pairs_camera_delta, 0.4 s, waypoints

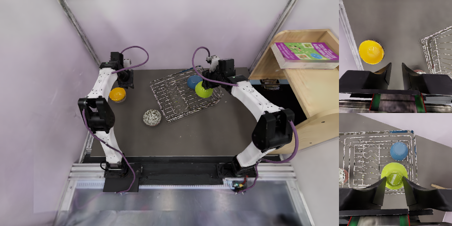R 218 -177 838, -30 -32 90, 92 -34 19, 51. L -249 -167 902, 7 1 100, 100 -1 -7, 31. Camera 854, -4 -49 -87

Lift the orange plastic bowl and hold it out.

R: position x=+10 y=+6 z=+17 rotation rx=-4.3 ry=+2.9 rz=-1.5 grip=-17 | L: position x=-32 y=+2 z=+19 rotation rx=+0.1 ry=-7.6 rz=+3.1 grip=+1
